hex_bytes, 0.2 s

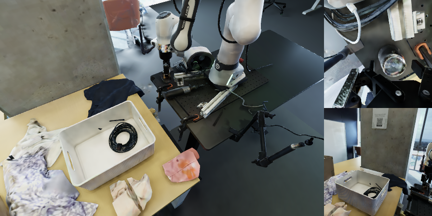R 32 705 809, 7 100 1, -2 1 -100, 80. Camera 868, 0 80 60, 100 0 0

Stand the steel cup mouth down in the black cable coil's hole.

808802800800800800171
